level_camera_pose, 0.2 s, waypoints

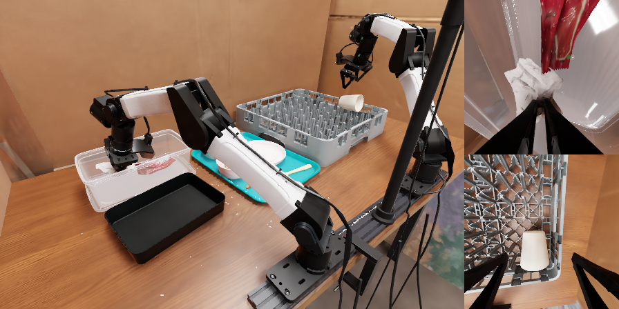R 529 265 1097, -2 96 27, 77 -16 61, 93. L -358 415 639, -37 90 23, 54 41 -73, 12. Camera 475, 0 50 87, 100 1 0
R632566524498596527577484561093 L411604410463590523554541427012

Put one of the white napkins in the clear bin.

L410606409463590522554540426000
